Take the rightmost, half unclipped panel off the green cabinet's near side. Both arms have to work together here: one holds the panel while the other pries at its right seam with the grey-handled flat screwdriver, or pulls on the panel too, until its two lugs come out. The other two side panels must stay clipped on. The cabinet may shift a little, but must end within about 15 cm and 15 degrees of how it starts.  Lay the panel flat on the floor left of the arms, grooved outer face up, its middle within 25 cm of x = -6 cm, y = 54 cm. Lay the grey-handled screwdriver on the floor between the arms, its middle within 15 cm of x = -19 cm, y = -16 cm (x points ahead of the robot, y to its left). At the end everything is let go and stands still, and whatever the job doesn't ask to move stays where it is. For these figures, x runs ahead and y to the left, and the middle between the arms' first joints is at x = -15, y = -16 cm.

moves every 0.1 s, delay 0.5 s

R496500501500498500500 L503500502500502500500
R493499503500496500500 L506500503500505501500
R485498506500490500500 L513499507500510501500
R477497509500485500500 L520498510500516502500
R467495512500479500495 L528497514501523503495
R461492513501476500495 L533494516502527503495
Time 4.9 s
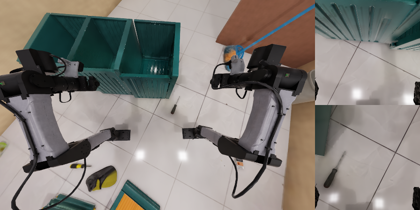C574 R580612314500588547600499502094 L402611310500587549600500500094

R457491512502473501494 L536493516503529503494
R456492511501473501500 L538493516503530503500
R455493510501472501500 L539495515502531503500
R454494509500472501500 L539495515502532502500
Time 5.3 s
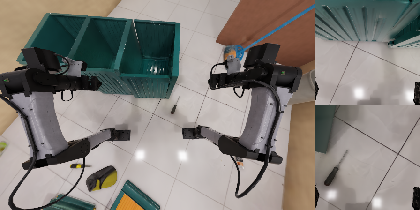C574 R576613316496589546599499510093 L405612312503588547600501492093

R454496506500471501495 L539497513502532502495
R454496505499471501495 L540498511502532502495
R453497503499471501494 L541499509502532502494
R453497503499471501500 L542499508502532502500
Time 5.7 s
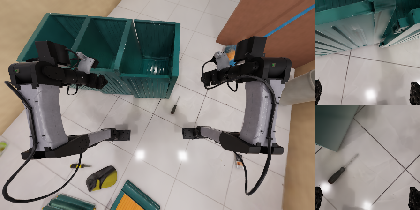C574 R564611322486588545594498534087 L415611318512588546594505467087

R453499501499471501500 L541501507501532503495
R453500500499471501500 L542503506501532503500
R453502499499471501494 L541504504501532502500
R453503498500471501494 L541505503501532502500
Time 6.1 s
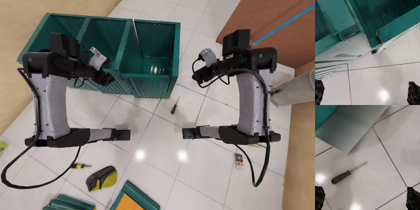C574 R550610327475588540581496558082 L426611324522588543580509441082

R453504497500471501495 L541506502501532502495
R453504496500471502500 L542507502501532502495
R455505496500473502500 L540508499501531502494
R460506494499475502500 L535508497500528501500
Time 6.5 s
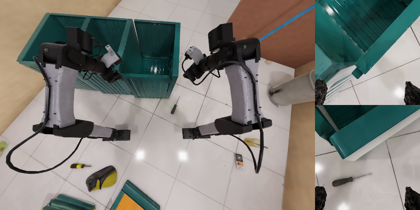C574 R536611331466588533562495578078 L438612330530588538560514421077

R467505492499479501500 L529507495500524501500
R478502491498485501500 L519503493499517500500
R482502490498487502494 L517503492498515500500
R484502489497488502494 L516503492498513499500
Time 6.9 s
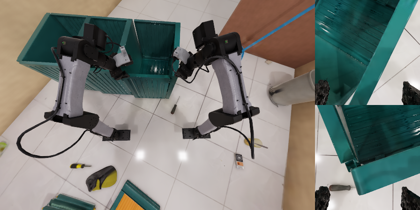C574 R523612333459587527542492590072 L448614334536588532537518409072

R483503490497488502500 L517504492498513499500
R483504491497489501500 L516506491497512499500
R484504490496490501500 L515505492497511499500
R488503490496492501500 L512503493497509499500
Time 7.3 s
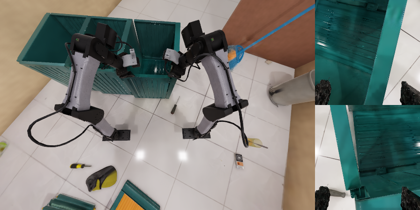C574 R512614335454587520523490597071 L457616336540588526515521403069

R489503489496492501500 L512503492497509499500
R489503489496492501500 L512503492497509499500
R488503489496492502500 L513504491497509499500
R489503490496493502500 L511504491496508499500
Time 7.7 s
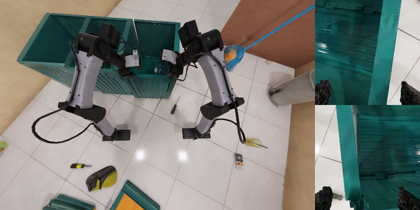C574 R508614335453586518515488598067 L460617336541588523507523403069

R492503489496495501500 L509503490496506499500
R494502490496496501500 L507502491496505499500
R494502491495496501500 L506502490496505498500
R495502491495496501500 L506502490496505498500
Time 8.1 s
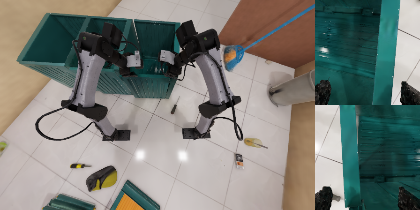C574 R506615335452586516510487599067 L462618337542588522502524403069

R495502491495496501500 L506502490496504498500
R497503490496497501500 L505502492496503499500
R498501492497498501500 L504502494497502499500
R499501495 L502502497
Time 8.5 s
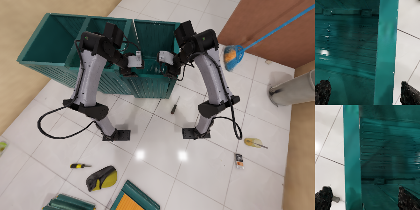C574 R505615334451586515508487599067 L463618337542588522499524403069

R500501497
hold
hold
hold
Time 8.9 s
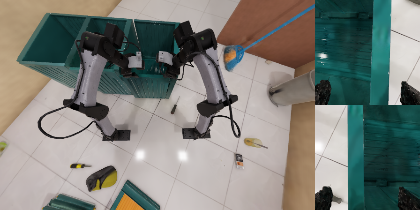C574 R504615333450586512506490599067 L464618336544588519497522403069

hold
R501498500
R501498500
R501498500
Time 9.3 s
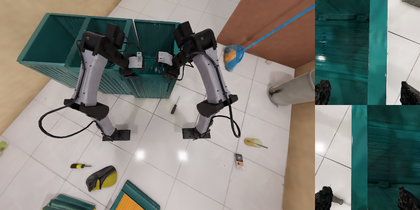C574 R503616333450586510505491599067 L465618335545588517496522402069

R501498500
R501498500
R500500498499500500500 L500502499499500501500
R499503498498500500500 L501506499497500501500
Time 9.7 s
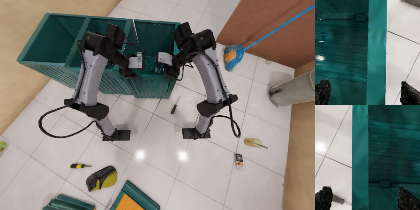C574 R503616333450586510505492600067 L465619335545588517496521402069

R497511497495500500500 L503515498493500501500
R494519497493500500500 L506525498490500501500
R491526497492500501500 L509537498485500501500
R488528499494500502500 L511545498482500501500
R486523503499501503500 L513543499484500501500
R485514507504502505500 L512538497485499500500
R487501509507502506500 L511526497490499499500
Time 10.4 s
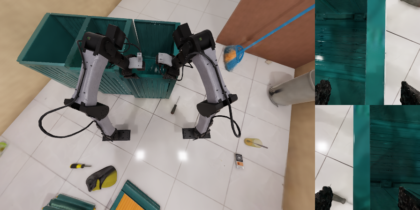C574 R503618332451587507505495600067 L465620335544588515496519402069

R491495510507502505500 L509518500494499499500
R493493511506503505460 L508510502497499499460
R494492509505502504460 L507507504498499499460
R496491507504502504460 L507507504498499499460
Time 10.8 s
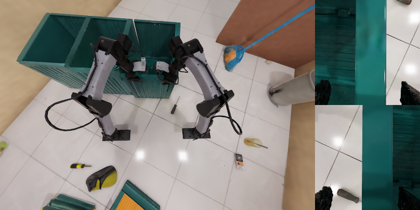C574 R502632329454589495503507600067 L467632334542591501495504400069

R496490504504502503472 L506506504499499499470
R496490501502501504482 L506505506500499499479
R497490500502501503482 L506506505501502498483
R497490500502501503482 L506506504500502499483
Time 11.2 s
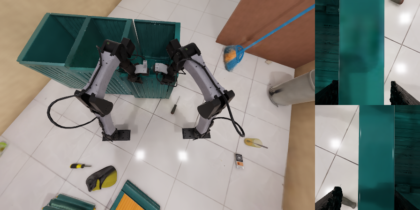C574 R500634329453588497503506600047 L467637332542591495495497400050

R497491500502501503490 L506506504500502499484
R497491500502501503490 L506506504
R497491500502501503490 L506505504
R496490500502500503490 L504505503
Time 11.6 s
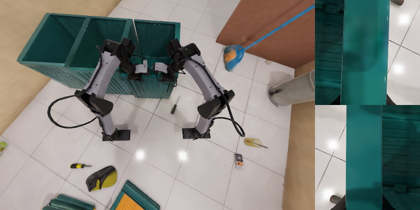C574 R500634331452588499504504600019 L468637332542591494497495400017

R494489499502500503490 L503504503
R491488499502500503490 L500502502
R488486498502500503490 L497500501
R484483496502500503490 L493498499
R481481494502500503490 L489496496
R477480490502500503490 L486495492
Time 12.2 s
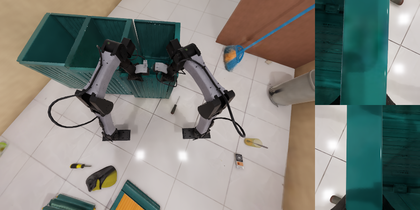C574 R500634331452588499505503600018 L468637332542591494497495400017

R474479488502500503490 L484493488
R473479486502499504490 L482493486
R473480485502499505490 L483493486
R476483486501497506490 L485494486
R480484489501497507490 L488494488499497501490
R480484489501496507490 L488494488499496502490
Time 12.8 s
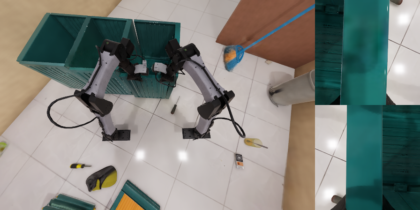C574 R499634330453588500506504600018 L467637332542590494495495400017

R479485488500496507490 L488494487498496502490
R478484488500496508490 L487493486498496503490
R479485488500496508490 L487494486498496503490
R479485488500496508490 L487493486498495503490
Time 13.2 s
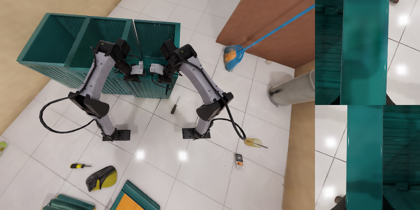C574 R495632327456590502509502600018 L463636330545589494492497400017

R480486490500496508490 L488494487498495503490
R481486492500496509490 L489494489498495504490
R482486494501496509490 L491494491498495504490
R483486494501496509490 L491494492498495504490
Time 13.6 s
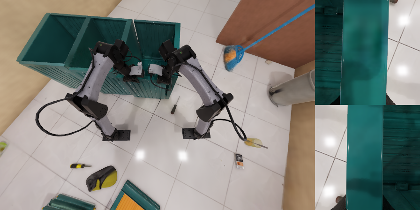C574 R494631326457590503509501600018 L462635329546589494491498400017

R483486494501496509490 L491494492498495504490
R483486494501496509490 L491494492498495504490
R483487495501496508490 L491494492498495503490
R484487497502496508490 L493495495499495503490
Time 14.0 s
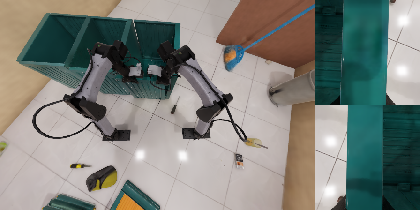C574 R493631325457590502509502600018 L461635327546589494491498400017

R487488500502497507490 L495497498500496502490
R490489503503498506490 L499499502500497501490
R493491505503499505490 L501501504
R494491506504499504490 L501502505
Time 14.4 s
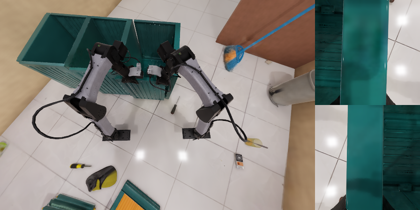C574 R493631324457590501509503600018 L461635326545589493492497400017

R494491506503499504490 L502501505
R494491506503499504490 L502501505
R494492506503499504490 L502502505
R494494505503500504490 L502504505
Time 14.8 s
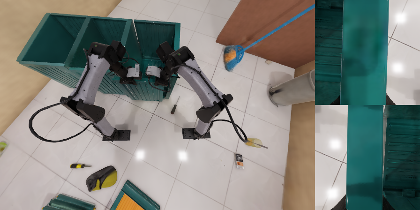C574 R491630322454589499506505600018 L458633324543590493494495400017

R495497505502500503490 L502506505
R495497505502500503490 L502506505
R495497505502500503490 L502506505
R495497504502500503490 L502506505
R495497504502500503490 L502506505
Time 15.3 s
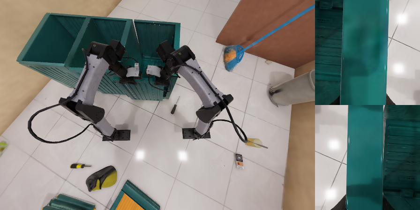C574 R490629322454589500505503600018 L458632323543590494495496400017

R495497504502500503490 L502506505
R495497504502500503490 L502506505
R495497504502500503490 L502506505
R495497504502500503490 L502506505
R495497504501500503490 L502506505
R495497504501500503490 L502506505
R495497504501500503537 L502506505
R495498504501500503537 L502506505
R496498504502500502528 L502506505
R520526499496504487500 L503503503501504499490
R532549501490507478500 L506497500502505496490
R533555502489508476500 L506493499503505495490
R532548501490507477500 L505493498503505495490
R532540501492507479500 L505493497502504496490
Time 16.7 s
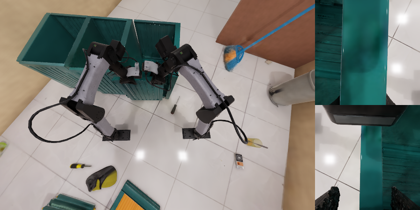C574 R482618323437578503500496600053 L458634325541591494500494400017

R536526499493507482500 L496492491501500496490
R540513495494506484500 L487490486501495497490
R543508490494508485500 L475487480501490498490
R544503485494509486500 L464482474501486499490
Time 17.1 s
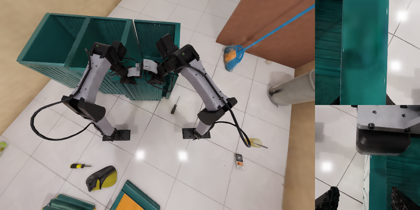C574 R481617322435576503499496600054 L457635325540592494499494400017

R542499481495509487500 L461482476501484499490
R539501476494511487500 L461482476503482500490
R537506474493514486500 L463485475503482500490
R535513474492516485500 L462487474502481500490
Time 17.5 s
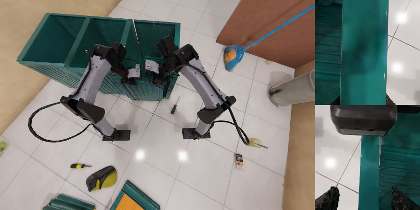C574 R484620324438578502502500600054 L457636324542590494497494400017

R531514481494514485500 L470489481502484500490
R529515486496515485500 L470491481502483501490
R526517486497516485500 L468494478501482501490
R526519484497517485500 L462495472501480501490
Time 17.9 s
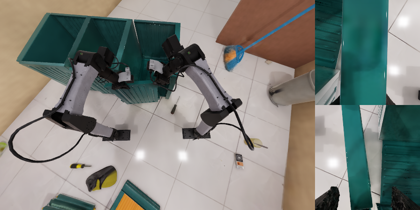C574 R489619321439579502507503600054 L446633315543590499510494401017

R524513489499514486500 L471494480501484501490
R525513491500516486500 L472494479501484502490
R527517492499517486500 L470497476500482502490
R528521488498518485500 L466500472499480502490
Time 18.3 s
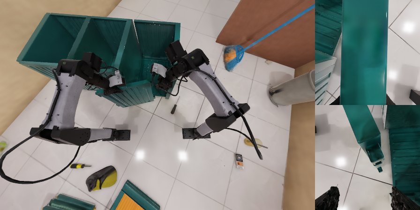C574 R494622316443582501519512598054 L437630308543590507524496403017

R529522489498520485500 L462499470500477503490
R530523490499521485500 L462499469500477504490
R529521492500519486500 L468501474499481504490
R530522493500521486500 L466502475498480504490
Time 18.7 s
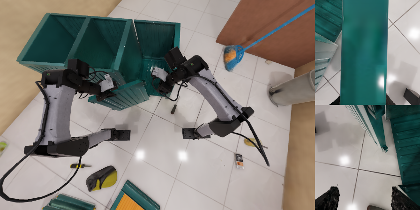C574 R496626312446584503529516594054 L428629302542590516538499408017

R531525493500523486500 L464504475498478504490
R529521494501519486500 L470503480498482504490
R530523494500521486500 L468502481498482504490
R531525495501523486500 L465501482498481504490
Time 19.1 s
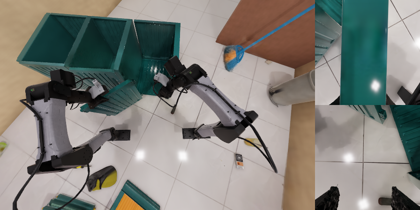C574 R499633307451587504543521588054 L416628294536589527558501418017

R530521496501519486500 L471502484498484503490
R531523496501520485500 L469501485498482502490
R532525497501522486500 L467501486498481501490
R536533494500525485500 L458500487498476498490
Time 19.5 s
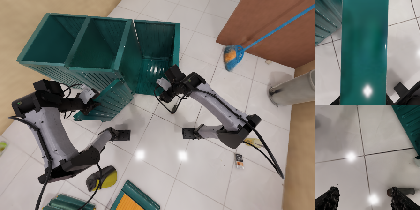C574 R502640303456589506557523579054 L406629289528590534574503433017

R538534494499527484500 L455499489498474496490
R537533498500527484500 L456498493498475494490
R537533500501527485500 L456494496500475494490
R539533500501528485500 L457492497501474493490
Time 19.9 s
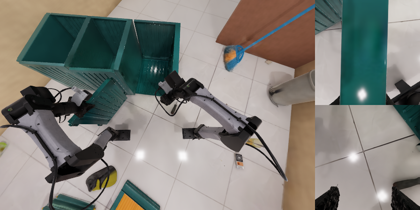C574 R505646300460591508569525568054 L396629285520590538585503448017

R539532501501528485500 L457492498501473491490
R538531503502527485500 L458494498501472489490
R538532504502527484500 L459494498502472488490
R539533505501527484500 L460495497503472487490
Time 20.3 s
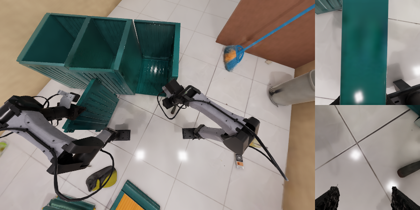C574 R510658296467594508583525549054 L383631281514591539596497472017

R540534506500528483500 L461495497503472487490
R540537507499528483500 L462495497504472486490
R542540509498528482500 L463496497505472486490
R543540511498528481500 L463497497506472485490
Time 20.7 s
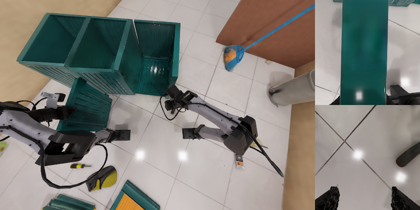C574 R516668294473596509593523528054 L370630279512590542599488497017

R542539512499527481500 L463498497507472485490
R540538514499526481500 L463499497509472485490
R541538514498526481500 L463499496510472484490
R539535514498523482500 L462500495511472484490
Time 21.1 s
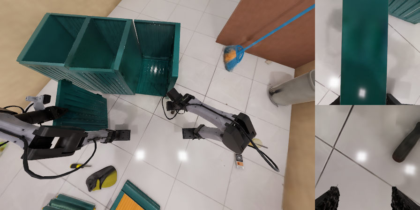C574 R519678294478597509598521505054 L357631278511588546595477521017

R538530512499521482500 L462501495512472484490
R535521508500515483500 L462504495514473485490
R533515505500512483500 L462505494515473485490
R532509502500508483500 L460507493517473485490
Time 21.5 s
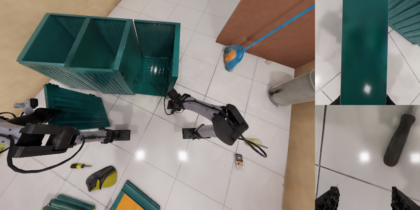C574 R524689297485599507597516480054 L346633276510584553583464542017

R531507500500505483500 L458508492518473486490
R531505499500503483500 L457510491520474487490
R531505498500503483500 L457511491521475488490
R531505497500503482500 L468507495518481490490
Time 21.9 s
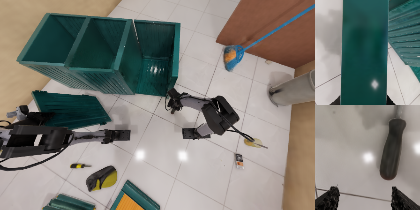C574 R526697301488599506592514463054 L335637273506579561565450557017

R531505497500502482500 L471511495519482490490
R529504497500502483500 L471513494520482489490
R526502498500501486500 L473513494520484490490
R522500497499501488500 L469516490520484491490
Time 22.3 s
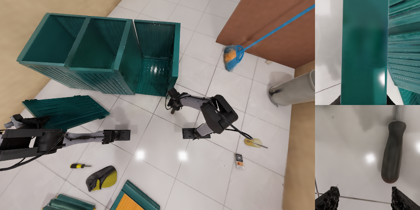C574 R526698301488599507590514460054 L323642269498571570545438564017

R518500496499501490500 L468517488520484492490
R513499497499500492500 L468516488521484493490
R508499498499500495500 L468518487522484493490
R503499499 L468519486523485494490
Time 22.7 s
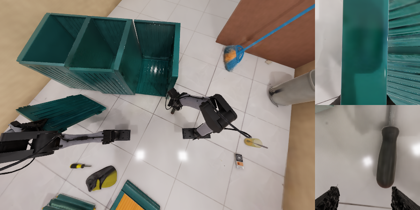C574 R528699302492599508590511458054 L315647266491565576533430564017

L467519485523486495490
L475510489520490497490
L478510488519491498490
L480512487519492499490
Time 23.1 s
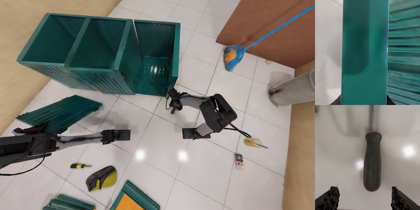C574 R533699301501600508590502457054 L305657261482556581517421559017

L480517486520492499490
L484525483518494498490
L488529481516496498490
L491524483514497499490
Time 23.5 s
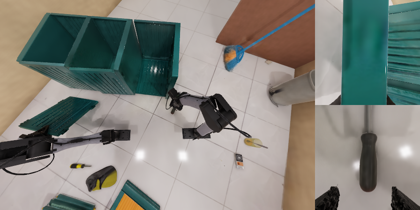C574 R534699301504600507590500457054 L297667257474549583506415552017

L492527482510498500505
L493532481507498500500
L493531481504498500500
L495538480502498499514
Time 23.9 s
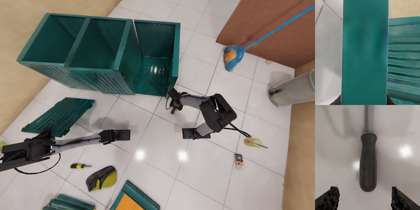C574 R534699301504600507590500457054 L292676253468540586502410543017

L496544478
L498538481499498498496
L500539483497499498500
L501539484496499499504
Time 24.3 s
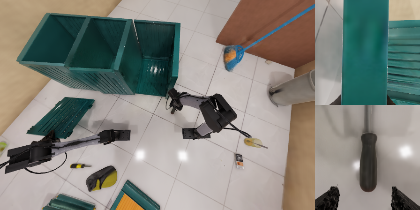C574 R534699301504600507590500457054 L290684249467531589502406533017

L499543484494499500512
L502548484492498499509
L503541485493498498500
L501535486493498499507
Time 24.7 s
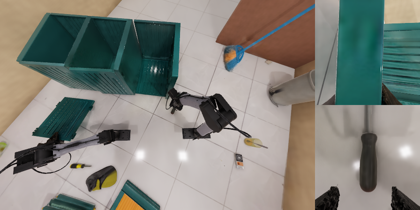C574 R534699301504600507590500457054 L289694245466529590502405531023

L498530486493499500507
L498528486493499500500
L499527486494498499500
L502525487495498498500
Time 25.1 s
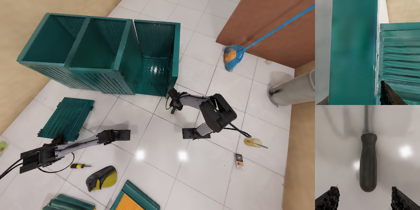C574 R534699301504600507590500457054 L289702244467530590503405532032

L502524487495498498500
L502524487495498498500
L501524487495498498500
L501523487495498498500
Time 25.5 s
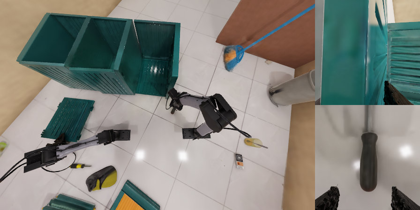C574 R534699301503600507590500457054 L289709242467532589504407536038

L501521487495498498500
L502519488495498498500
L502517488496498498500
L502516488496498498500
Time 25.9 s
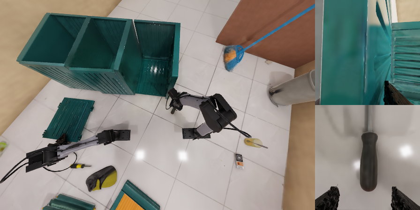C574 R534699301503600507590500457054 L289712242467533588504407537038

L502515488496498498500
L503515489496498498500
L503513490497498497500
L502509494498498498500
